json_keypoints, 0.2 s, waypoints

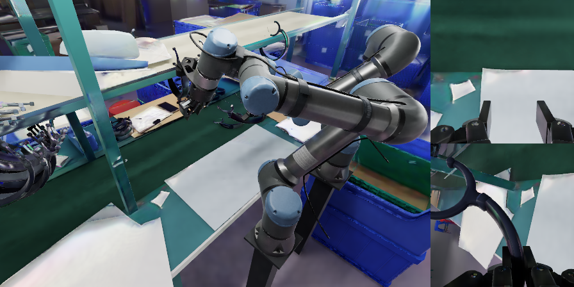R 351 42 297, 19 88 -44, 22 -47 -85, 13. L 380 309 421, 48 -2 -88, 0 -100 3, 42. Camera -170 732 842, 56 -55 -63, -70 -72 0
{"right": {"points": [327.6, -63.0, 349.2, 347.3, 50.2, 310.9, 354.6, 34.5, 282.7]}, "left": {"points": [322.6, 311.6, 526.5, 380.2, 277.7, 422.1, 380.1, 340.1, 420.4]}}

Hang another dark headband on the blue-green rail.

{"right": {"points": [303.7, -94.1, 396.0, 348.5, 13.9, 367.3, 346.0, 7.9, 347.9]}, "left": {"points": [322.7, 311.7, 526.7, 380.3, 278.3, 422.2, 380.2, 339.9, 420.6]}}
